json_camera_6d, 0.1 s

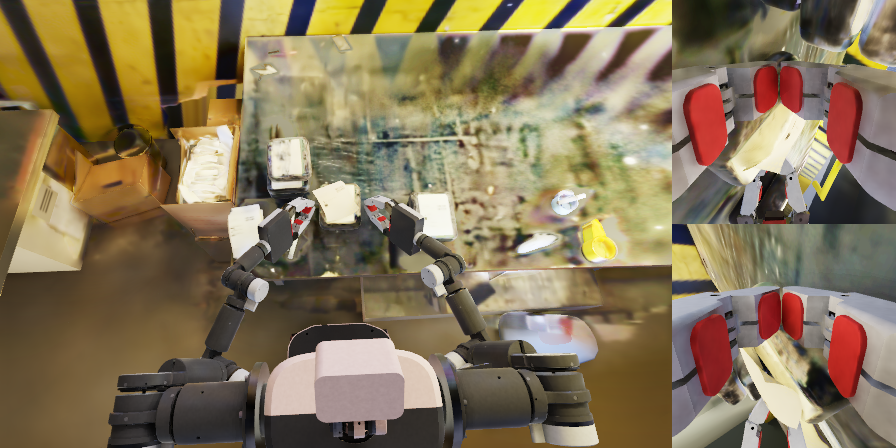R 118 -78 1330, -55 -46 69, 0 83 56, 12. L -91 -72 1298, 49 -53 69, 1 -79 -61, 11. Camera 1251, 0 -36 -93
{"right": {"position": [0.118, -0.078, 1.330], "rotation": [0.834, -0.311, 0.456, 0.004, 0.830, 0.558], "gripper": 0.012}, "left": {"position": [-0.091, -0.072, 1.298], "rotation": [-0.870, -0.306, 0.387, 0.006, -0.791, -0.612], "gripper": 0.011}}

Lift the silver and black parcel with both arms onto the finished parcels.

{"right": {"position": [0.118, -0.078, 1.330], "rotation": [0.834, -0.311, 0.456, 0.004, 0.830, 0.558], "gripper": 0.012}, "left": {"position": [-0.093, -0.072, 1.304], "rotation": [-0.884, -0.286, 0.370, 0.005, -0.797, -0.604], "gripper": 0.012}}
